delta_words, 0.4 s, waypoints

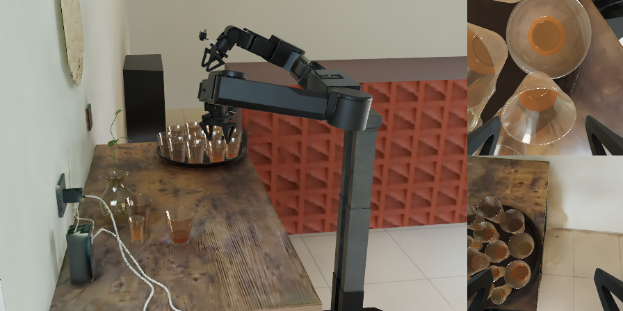R -111 428 2229, -62 77 -15, -23 0 97, 98. L -55 639 1930, 4 100 1, 81 -3 -59, 81. Camera 737, 0 34 94, 100 0 0

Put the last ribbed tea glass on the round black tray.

R right 0 open 1 L left 1 up 101 near 47 tipleft 2 open 19
